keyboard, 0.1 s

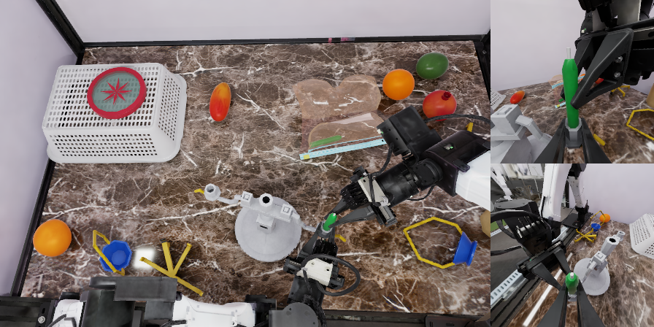R 107 647 180, -84 39 -37, -41 -2 91, 12. L 97 692 171, 35 0 94, 94 4 -35, 21. Camera 850, -7 91 41, 100 7 0

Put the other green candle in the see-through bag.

R> r2 x12 L> x8
